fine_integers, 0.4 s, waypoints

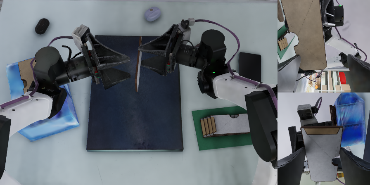R 406 -5 186, 32 94 -9, -14 -4 -99, 62. L 350 47 221, 38 -93 -1, 1 -1 100, 84. Camera -4 2 880, 39 1 -92, 2 -100 0
40627,-461,18567,-16188,3618,-1605,6170,34975,4669,22063,15628,3116,2974,8365

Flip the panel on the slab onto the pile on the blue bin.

39978,-412,21184,-15762,2545,-1952,5002,34559,4332,21627,15613,3094,2775,8360
